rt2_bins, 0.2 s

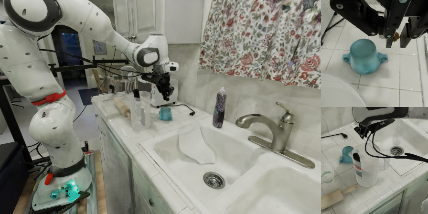R 524 112 375, 23 11 -97, 25 -97 -5, 19. Camera 123 -612 658, 41 83 -38, 89 -45 0

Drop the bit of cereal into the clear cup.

0 127 149 135 134 124 119 255
